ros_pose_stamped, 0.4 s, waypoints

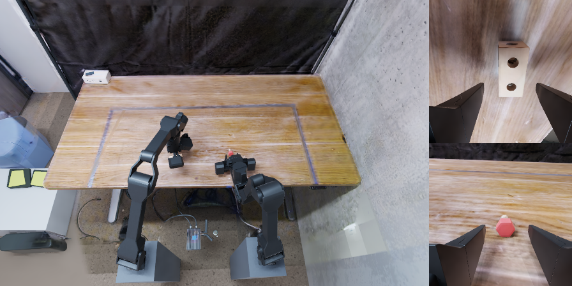R 434 -148 27, 94 10 -32, 11 -99 1, 51. L 430 135 41, -4 14 -99, -97 -23 1, 59. Camera -82 -25 980, 53 -4 -85, -4 -100 2
right_pose: {position: {x: 0.4337, y: -0.1483, z: 0.0270}, orientation: {x: -0.811, y: -0.045, z: -0.582, w: 0.028}}
right_gripper: {position: 0.0506}
left_pose: {position: {x: 0.4300, y: 0.1349, z: 0.0413}, orientation: {x: -0.783, y: 0.618, z: 0.059, w: 0.043}}
left_gripper: {position: 0.0594}

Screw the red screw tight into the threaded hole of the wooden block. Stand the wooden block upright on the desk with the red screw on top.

right_pose: {position: {x: 0.4405, y: -0.1468, z: 0.0204}, orientation: {x: -0.811, y: -0.054, z: -0.582, w: 0.034}}
right_gripper: {position: 0.0515}
left_pose: {position: {x: 0.4298, y: 0.1364, z: 0.0318}, orientation: {x: -0.782, y: 0.619, z: 0.059, w: 0.043}}
left_gripper: {position: 0.0540}
